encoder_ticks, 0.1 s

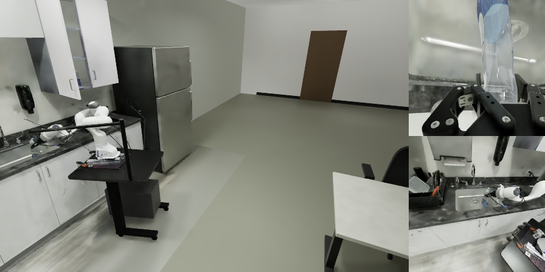R joints 106 -83 -108 -125 -152 135 80, 674 42 22, 81 4 -59, -5 100 0, 57. Camera -1179 1818 972, 10 -91 -39, -99 -11 0
3249,1106,823,621,324,3584,2961,57

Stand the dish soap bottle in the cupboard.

3259,1116,822,632,329,3596,2961,16
